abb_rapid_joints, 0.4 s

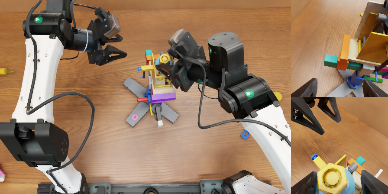R joints 23 76 75 -34 -26 -12, 330 -26 333, 52 70 -49, 79 -61 -3, 53. L joints -2 108 110 -74 55 62, 394 98 300, 14 -82 -55, -97 -23 10, 54. Camera 21 36 913, 34 -1 -94, -2 -100 0
T_ROB_R: MoveAbsJ [23.1,75.6,74.9,-33.8,-26.0,-12.2], vmax, fine, tool0;
T_ROB_R: g_MoveTo 52.9;
T_ROB_L: MoveAbsJ [-1.9,108.0,110.0,-73.7,55.2,61.6], vmax, fine, tool0;
T_ROB_L: g_MoveTo 53.6;

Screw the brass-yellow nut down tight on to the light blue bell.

T_ROB_R: MoveAbsJ [15.0,85.9,87.2,-47.4,-51.4,-36.1], vmax, fine, tool0;
T_ROB_R: g_MoveTo 53.4;
T_ROB_L: g_MoveTo 52.9;
